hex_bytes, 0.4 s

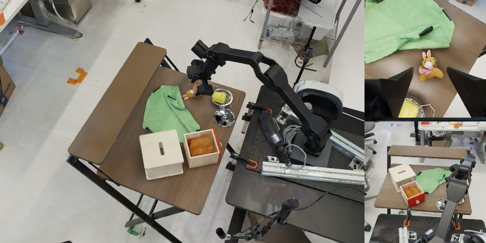R 59 1243 982, -41 91 -9, -21 0 98, 71. Camera 1297, 0 84 54, 100 0 0

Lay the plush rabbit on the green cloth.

7967F895F8237F97C72AF
